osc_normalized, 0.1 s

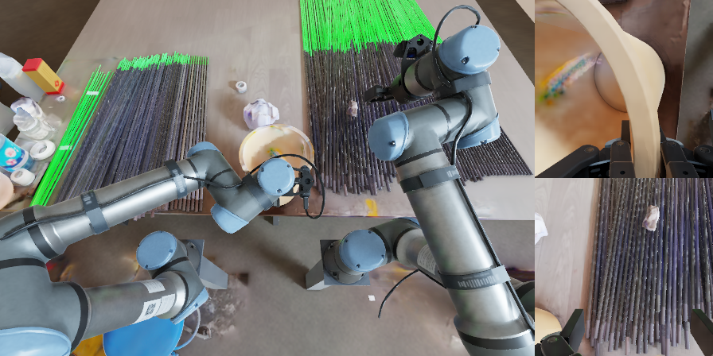R 369 -360 1250, 49 3 -87, 1 -100 -2, 88. L 198 -50 1056, 37 0 -93, -93 -1 -37, 19. Camera -155 -43 1789, 46 2 -89, 1 -100 -2

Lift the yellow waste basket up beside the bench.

[0.000, 0.000, 0.000, 0.000, 0.000, 0.000, -1.00, -0.001, 0.001, -0.003, 0.000, 0.000, 0.000, 1.00]
